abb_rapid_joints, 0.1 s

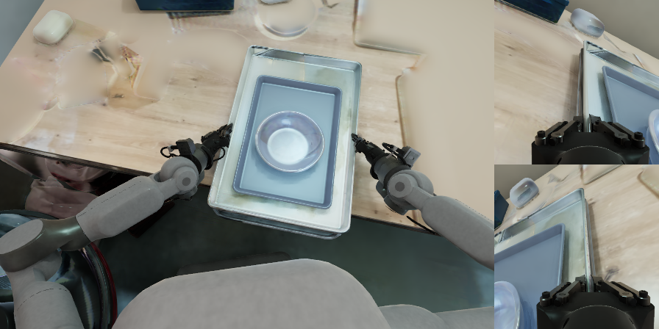R joints 3 -3 -67 109 124 7 14, 528 -441 49, 81 4 -58, -29 -83 -47, 11. L joints 4 -56 53 -93 -98 0 -31, 618 -53 50, 75 -50 -43, -29 -84 46, 11. Camera 101 -40 926, 39 -5 -92, -13 -99 0
T_ROB_R: MoveAbsJ [2.9,-3.4,-67.0,109.1,123.7,6.9,13.9], vmax, fine, tool0;
T_ROB_R: g_MoveTo 10.7;
T_ROB_L: MoveAbsJ [4.4,-56.1,53.5,-93.2,-97.7,-0.2,-30.6], vmax, fine, tool0;
T_ROB_L: g_MoveTo 10.9;

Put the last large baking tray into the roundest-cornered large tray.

T_ROB_R: MoveAbsJ [2.8,-3.0,-67.2,108.8,123.6,7.0,13.7], vmax, fine, tool0;
T_ROB_R: g_MoveTo 0.0;
T_ROB_L: MoveAbsJ [4.5,-56.1,53.6,-93.0,-97.7,-0.1,-30.5], vmax, fine, tool0;
T_ROB_L: g_MoveTo 0.0;
